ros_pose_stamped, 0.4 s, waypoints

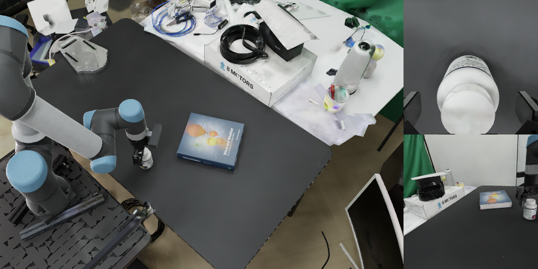R 349 -109 77, -1 0 -100, -83 -55 0, 85. Camera -21 -758 1310, 40 37 -84, 67 -74 -1
pose: {position: {x: 0.3487, y: -0.1089, z: 0.0773}, orientation: {x: -0.882, y: 0.472, z: 0.003, w: 0.000}}
gripper: {position: 0.0848}

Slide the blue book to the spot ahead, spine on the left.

pose: {position: {x: 0.4014, y: -0.1427, z: 0.1398}, orientation: {x: -0.883, y: 0.470, z: 0.000, w: 0.000}}
gripper: {position: 0.0849}
